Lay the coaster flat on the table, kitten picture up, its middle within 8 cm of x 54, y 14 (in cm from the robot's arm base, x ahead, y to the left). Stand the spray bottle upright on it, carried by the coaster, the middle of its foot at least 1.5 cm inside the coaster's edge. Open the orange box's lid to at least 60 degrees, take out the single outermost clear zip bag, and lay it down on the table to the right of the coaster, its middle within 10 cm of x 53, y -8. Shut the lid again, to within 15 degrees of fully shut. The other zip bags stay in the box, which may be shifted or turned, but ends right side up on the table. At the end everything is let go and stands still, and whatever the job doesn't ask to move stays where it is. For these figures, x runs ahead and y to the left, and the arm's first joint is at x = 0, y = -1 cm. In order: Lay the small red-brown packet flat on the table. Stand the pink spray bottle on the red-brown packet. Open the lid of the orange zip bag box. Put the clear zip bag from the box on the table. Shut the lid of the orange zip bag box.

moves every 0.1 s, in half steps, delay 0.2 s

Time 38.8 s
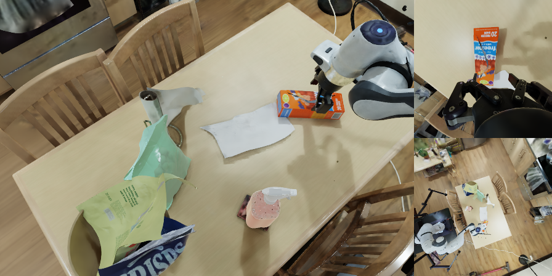C563 R587702389494598518493518402088e657584294

R500496500
R500492498
R497492496
R497494496
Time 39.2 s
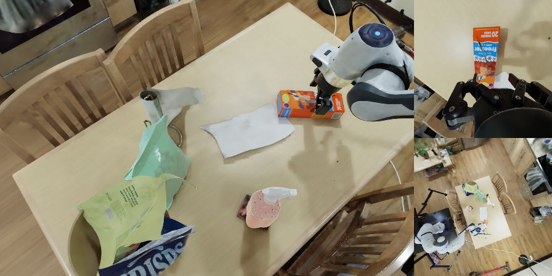C563 R587704390494598518493518402088e657586295

R499494496
R501494496
R503496495
R503496495
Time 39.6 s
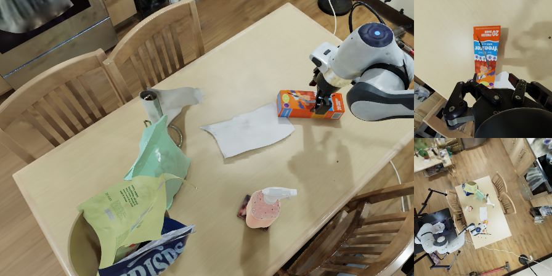C563 R587704390493598518494518402088e657586295

R503496495
R503496495
R503498495
R503498495
R503500495
R503500495
R503500495
hold
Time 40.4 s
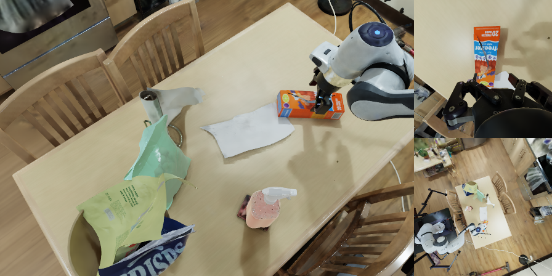C563 R587703389494598518494518402088e657586295

hold
hold
hold
hold
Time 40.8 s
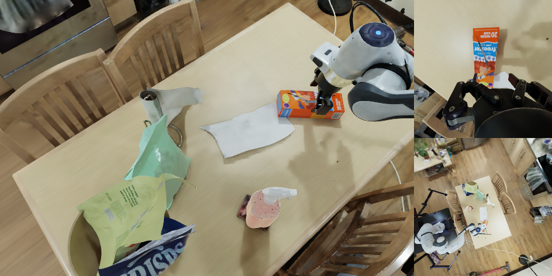C563 R588703389494598518494518402088e657585295

hold
R498506502500498500460
R500512502500498500460
R501514504500498500460
R503520504500500500460
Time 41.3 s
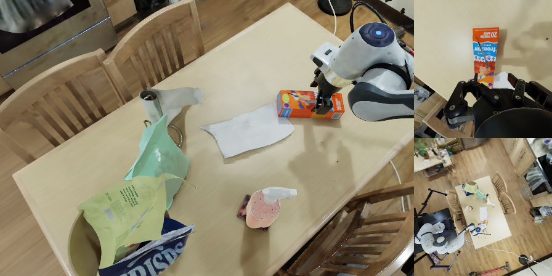C563 R588703389494598518493517402080e657585295

R503524506500500500460
R503526506500500500460
R503530508500500500460
R503532510500500500460
